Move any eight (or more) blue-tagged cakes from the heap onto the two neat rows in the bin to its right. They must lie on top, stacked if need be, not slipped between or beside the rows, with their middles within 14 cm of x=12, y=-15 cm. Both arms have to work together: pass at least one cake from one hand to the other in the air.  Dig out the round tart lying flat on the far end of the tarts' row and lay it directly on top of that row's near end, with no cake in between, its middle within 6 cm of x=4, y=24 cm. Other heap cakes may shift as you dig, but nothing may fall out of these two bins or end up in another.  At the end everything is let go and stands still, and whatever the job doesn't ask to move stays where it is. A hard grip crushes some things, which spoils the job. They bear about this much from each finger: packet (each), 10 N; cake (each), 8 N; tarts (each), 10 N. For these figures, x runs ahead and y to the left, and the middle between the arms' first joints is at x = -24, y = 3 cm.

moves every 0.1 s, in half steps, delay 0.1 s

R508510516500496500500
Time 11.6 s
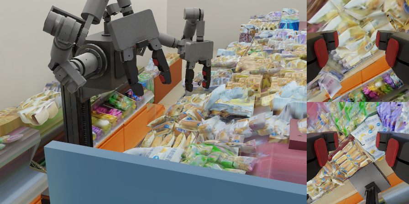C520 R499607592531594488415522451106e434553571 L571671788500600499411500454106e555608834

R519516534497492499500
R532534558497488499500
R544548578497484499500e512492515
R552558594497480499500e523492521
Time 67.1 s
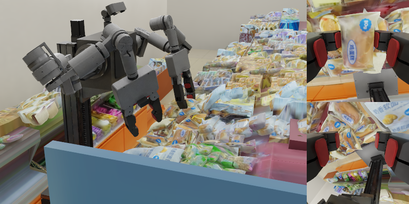C520 R492658616516588544418536457106e414588549 L545668707525595484439503421076e545606769

L457496384483554489505
L462496382483554489507e482538481
L464494379481554490508e483550483
L466496378481554490506
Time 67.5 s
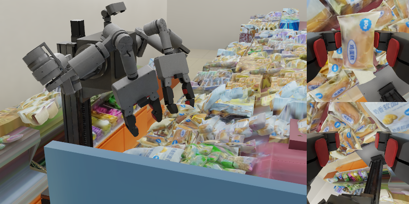C520 R492658616516588544418536457106e414588549 L538668685523591465415502448076e543610766

L468496380484554491500
L473494376484554491505
L477496374481554490505e487534494
L481496375481554490505e483532489
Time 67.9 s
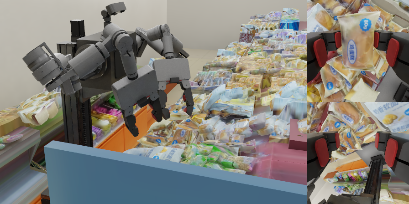C520 R492658616516588544418536457106e414588549 L530666654509583444400505492076e541615765

L488498374484554491507
L491504388484550491507
L494508404485546493505
Re496490501 L494524438490526497505
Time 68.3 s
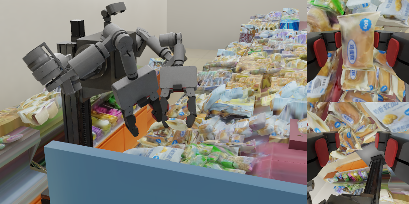C520 R492658616516588544418536457106e413587549 L529669631491576436405513529076e539619763

Re494488502 L495540470497506499506
L499534485498500501506
L499530496500500500507
L500516500500500500507
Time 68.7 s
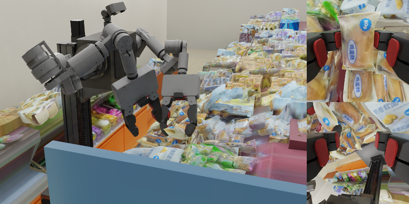C520 R492658616516588544418537456106e413587549 L527675626489575434406514531076e537621761

L500504500500500500505
L500500500500500500531
L500500500500500500532
L500500500500500500505
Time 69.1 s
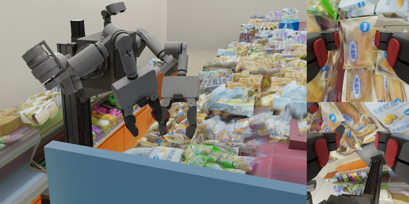C520 R491658616516589544418536456106e413586549 L527675626489575434406514531102e536622762

hold
hold
hold
L502482506500500500505
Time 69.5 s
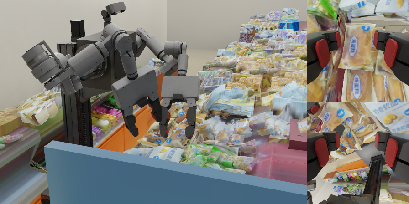C520 R491658616516589544418536456106e413586549 L527675626489575434406514531103e537621762

L503466514
L504446528500500500510
L507432542500500500512
L515450580507488506500
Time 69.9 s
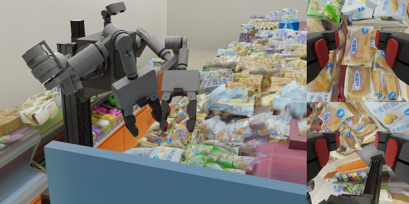C520 R491658616516589544418536456106e413586549 L528664631489574434406514531106e540619765

L519478615513474512500
R505502519503504501500 L521494626514472514500
R512506538503508503500 L525504630514472514500
R519512568505512502500 L526506629513472512500
